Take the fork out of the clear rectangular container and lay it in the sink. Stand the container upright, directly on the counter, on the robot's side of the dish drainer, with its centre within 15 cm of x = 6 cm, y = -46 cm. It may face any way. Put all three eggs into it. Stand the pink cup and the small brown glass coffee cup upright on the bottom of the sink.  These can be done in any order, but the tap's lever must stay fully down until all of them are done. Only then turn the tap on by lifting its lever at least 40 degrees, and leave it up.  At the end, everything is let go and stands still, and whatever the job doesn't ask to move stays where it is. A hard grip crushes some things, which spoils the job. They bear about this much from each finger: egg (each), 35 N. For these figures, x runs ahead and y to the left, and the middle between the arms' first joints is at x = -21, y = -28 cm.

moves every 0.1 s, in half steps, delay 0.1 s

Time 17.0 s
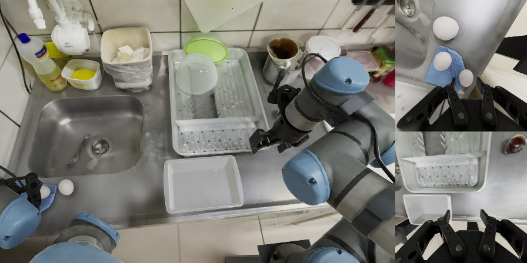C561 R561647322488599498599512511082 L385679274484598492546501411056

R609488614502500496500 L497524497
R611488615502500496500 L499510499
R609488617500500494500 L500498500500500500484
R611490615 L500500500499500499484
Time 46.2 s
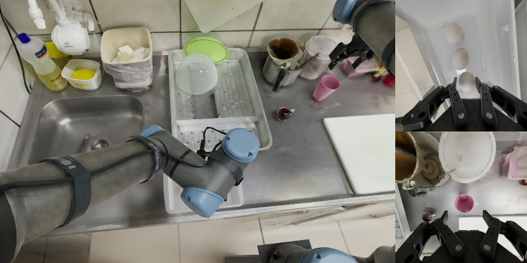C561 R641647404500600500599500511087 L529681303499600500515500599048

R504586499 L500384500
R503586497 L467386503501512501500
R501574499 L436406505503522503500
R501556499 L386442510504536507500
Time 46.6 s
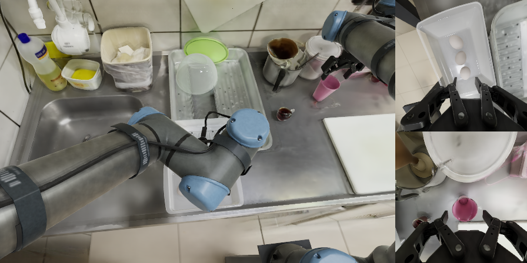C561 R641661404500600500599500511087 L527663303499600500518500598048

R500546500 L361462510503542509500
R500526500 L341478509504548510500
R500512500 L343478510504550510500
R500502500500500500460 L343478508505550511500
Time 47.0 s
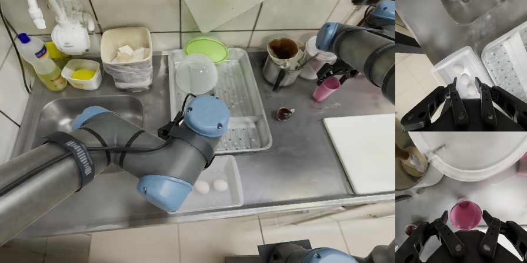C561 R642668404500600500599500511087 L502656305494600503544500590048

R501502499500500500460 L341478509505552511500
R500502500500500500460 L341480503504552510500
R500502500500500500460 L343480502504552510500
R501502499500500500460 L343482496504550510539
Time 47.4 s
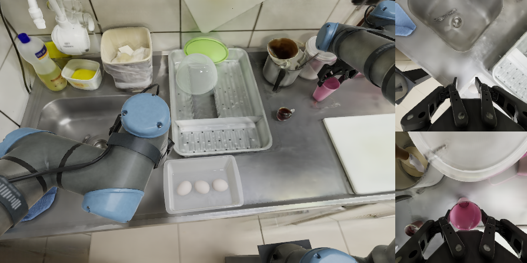C561 R642668404500600500599500511074 L477653306489599508567501574048

R501502499500500500460 L343482491505550511539
R501502499 L342482486505550511539
R500500497 L345482484505550511526
R500500497 L344482479504550510513
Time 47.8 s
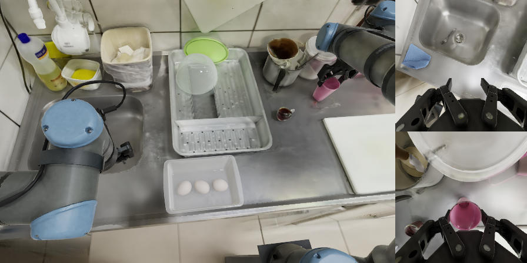C561 R642668404500600500599500511074 L445649304486598515589506546081

R500500497 L345484475504548510500
R500500500 L347484471504548510500
R500500500 L350486468504546510500
L368486470503540509500
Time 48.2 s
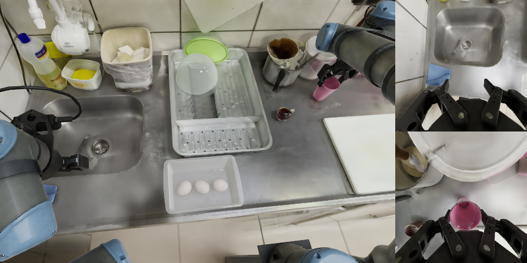C561 R642668404500600500599500511074 L421646300485597521597510521088

L383488472503534509500
L421492480503526506500
L442494485501520504500
L475498494501510501500
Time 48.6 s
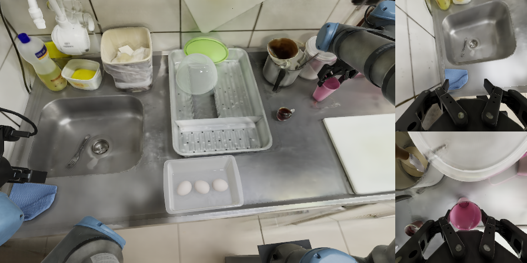C561 R642668404500600500599500511074 L398644295486596526599515497088

L487498498
hold
hold
R500482500
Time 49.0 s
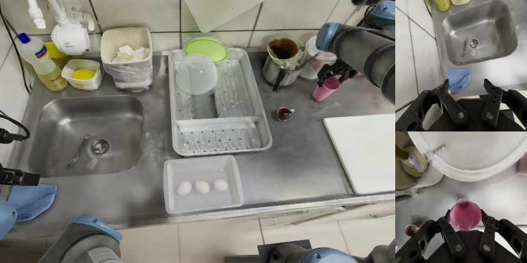C561 R642668404500600500599500511074 L396644295486595527599516494088

R501462499
R500422500
R501394501
R500386503
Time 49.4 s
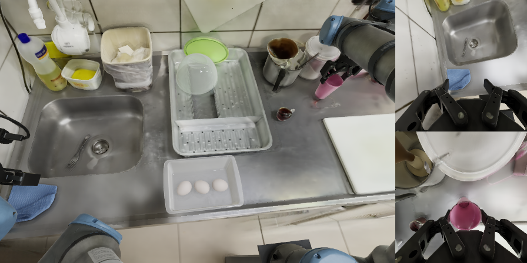C561 R642661403500600499599500511074 L396644295486595527599516494088

R501398501
R501424501
R500444500
R500470500
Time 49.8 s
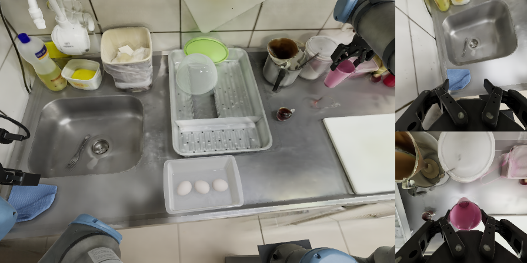C561 R642645404500600499599500511074 L396644295486595527599516494088

R500482500
R500492503
R499494501
R499494501
R500496500
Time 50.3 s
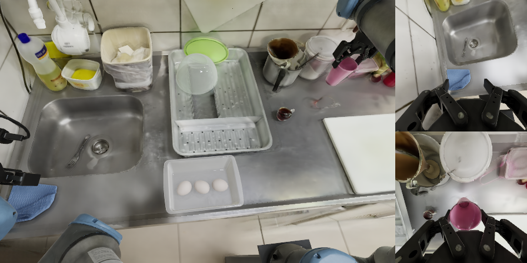C561 R642643404500600500599500511074 L396644295486595527599516494088

R500496500
hold
R478498494500502500490
R455498487500506500490
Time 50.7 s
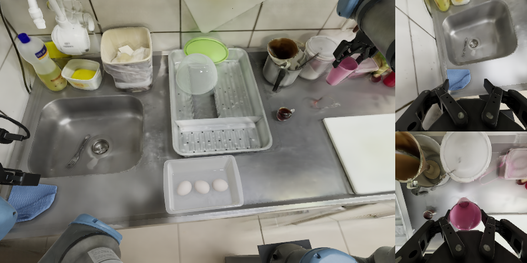C561 R641642404500600500599500511074 L396644295486595527599516494088

R410498474500516500490
R384498466500522500490
R359500457500526500490
R354500458500526500490
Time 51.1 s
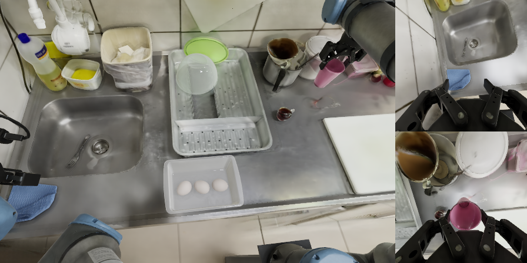C561 R625642399500600500600500501074 L396644295486595527599516494088

R351500455500526500490
R350498457500526500490
R350498454500526500490
R350500457500526500490
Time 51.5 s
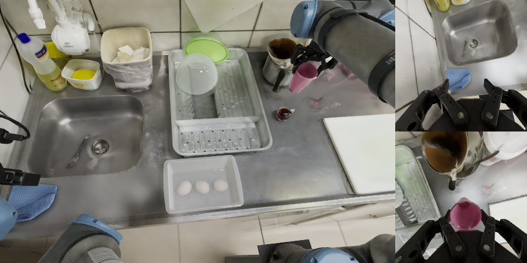C561 R599642391500600500599500485074 L396644295486595527599516494088

R351500455500526500490
R350500457500526500490
R350500457500528500490
R349500458500528500490
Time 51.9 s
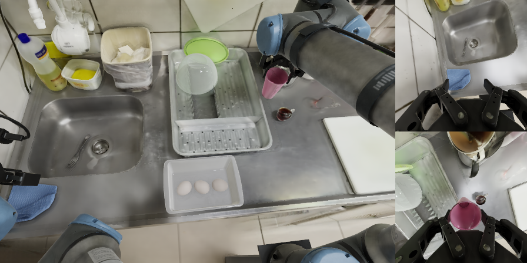C561 R571642383500600500595500469074 L396644295486595527599516494088

R350500460500528500490
R348500461500526500490
R348500464499526499490
R348500464499526499490
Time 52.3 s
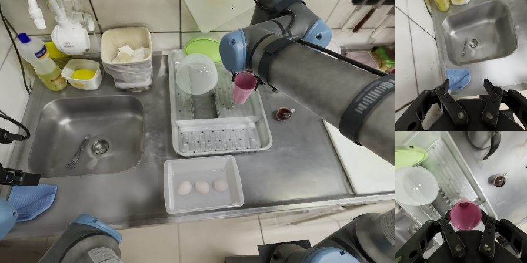C561 R548642377500600500589500455074 L396644295486595527599516494088

R348500467500526500490
R348502467500526500490
R347502468500528500490
R345502467499528499490
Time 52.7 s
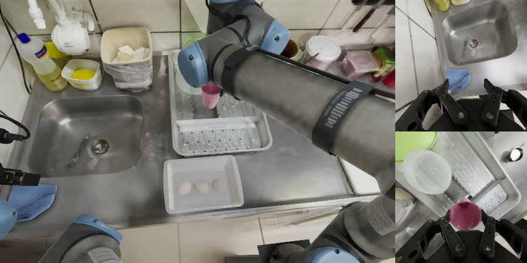C561 R517642369500600500579500439074 L396644295486595527599516494088

R345506469500528500490
R345510472500526500490
R348526484500528500490
R347536492499528499490
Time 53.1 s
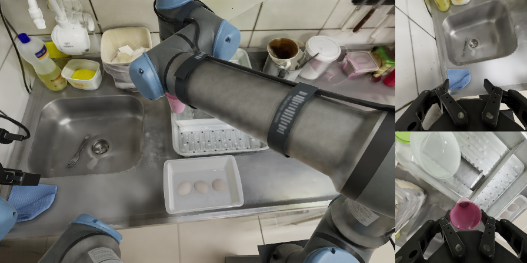C561 R489643364500600500568500426074 L396644295486595527599516494088

R354556505499528499490
R358566512500526500490
R365580520500526500490
R366582524500528500490
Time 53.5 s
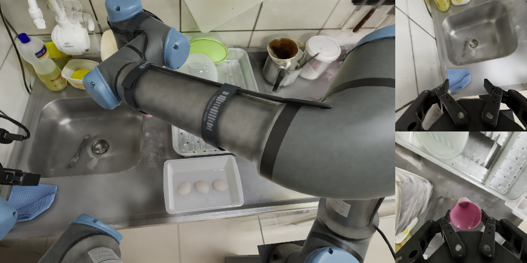C561 R463652365500600500554500416074 L396644295486595527599516494088

R375592527500528497490
R380600524501528499490
R409620517500518500490
R435632509500508500490
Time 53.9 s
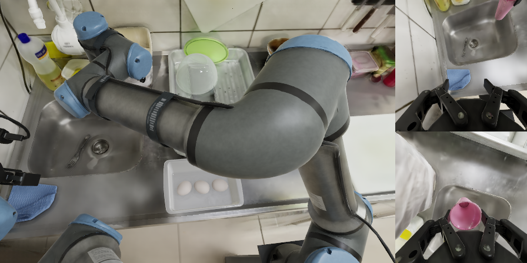C561 R443666369501600500540500409074 L396644295486595527599516494087

R469624502
R480606499
R494578500
R497564500
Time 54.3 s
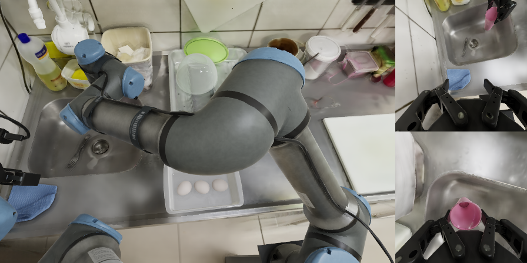C561 R435686370500600500537500407074 L396644295486595527599516494087

R500548500
R501544499
R501528499499500499514
R501516499499500499513
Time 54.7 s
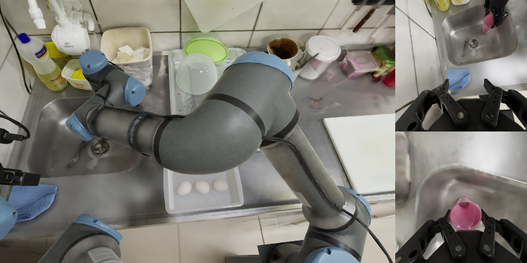C561 R434696370500600500537500407074 L396644295486595527599516494087

R501506499500500500513
R500504500500500500510
R501504499
hold
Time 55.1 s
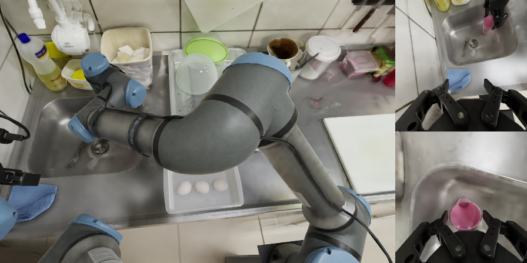C561 R434698370500600500537500407087 L396644295486595527599516494087

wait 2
R500482500
R500460500
R503412497
R504376496501496501500
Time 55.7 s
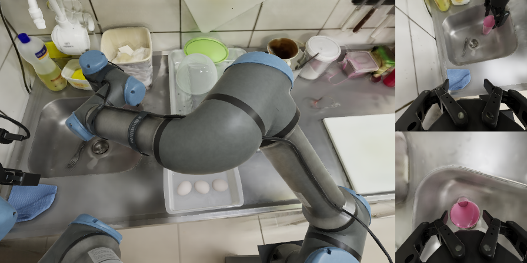C561 R435694370501600499537499407087 L396644295486595527599516494087

R520354489501492501500
R533354486501488501500
R573376478501488501500
R606402475500490500500
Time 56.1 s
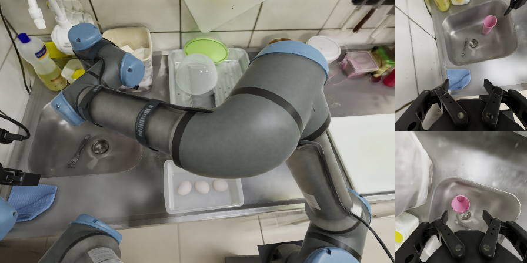C561 R439670367501600500542500409087 L396644295486595527599516494087

R635434472500490500500
R638446475500490500500
R644460478501490501500
R645462482501490501500
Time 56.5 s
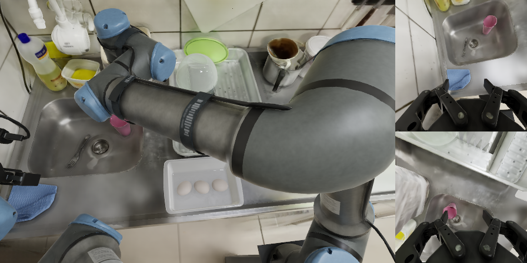C561 R459659363501600500547499412087 L396644295486595527599516494087

R649470492501490501483
R651476501500490500483
R650484513500490500483
R649490519500490500500
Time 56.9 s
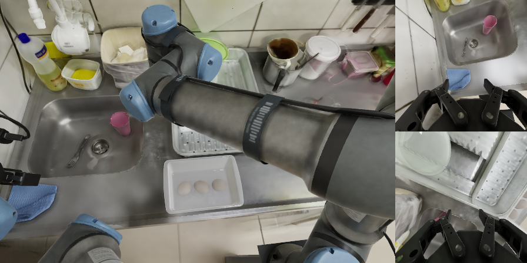C561 R488654361501600500553499415071 L396644295486595527599516494087

R648494526501490501500
R649496528501490501500
R649496528501490501500
R649496528500490500500
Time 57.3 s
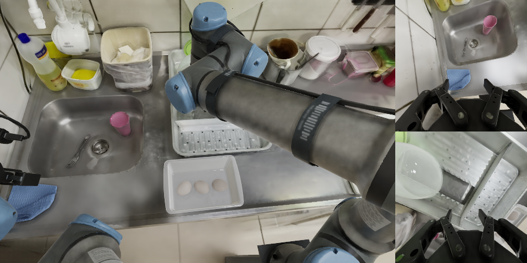C561 R515653365500600500558500419070 L396644295486595527599516494087

R651498526500490500500
R651500526500490500500
R651504521500490500500
R649506519500490500500
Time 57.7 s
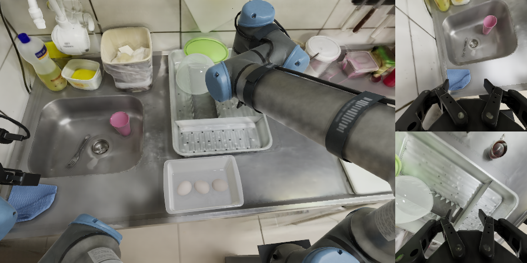C561 R539654369501600500563499422070 L396644295486595527599516494087

R649510516500490500500
R651514515501490501500
R648518512501490501500
R647522508500490500500
